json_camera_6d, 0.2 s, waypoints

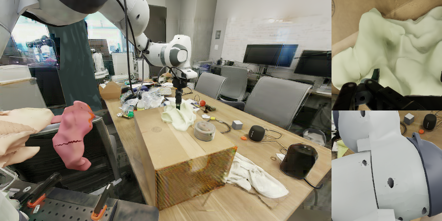R 73 -18 759, -1 90 44, 15 -43 89, 89. Camera 643, 1 -89 -45
{"arm": {"position": [0.073, -0.018, 0.759], "rotation": [-0.989, -0.078, 0.125, 0.147, -0.433, 0.890], "gripper": 0.089}}

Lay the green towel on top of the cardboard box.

{"arm": {"position": [0.068, 0.003, 0.769], "rotation": [-0.987, -0.082, 0.140, 0.162, -0.441, 0.883], "gripper": 0.036}}
